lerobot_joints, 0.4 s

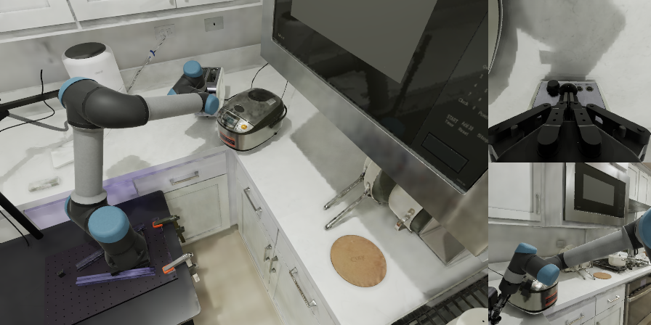R joints -149 -66 90 -135 -78 151, 520 524 107, 20 37 -91, -88 48 0, 1. Camera 204 -655 927, 29 63 -72, 91 -42 0
{"j1.pos": -149.5, "j2.pos": -66.0, "j3.pos": 89.7, "j4.pos": -135.4, "j5.pos": -77.6, "j6.pos": 151.4, "grip.pos": 1}

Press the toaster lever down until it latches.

{"j1.pos": -149.5, "j2.pos": -65.9, "j3.pos": 89.9, "j4.pos": -135.7, "j5.pos": -77.6, "j6.pos": 151.5, "grip.pos": 0}
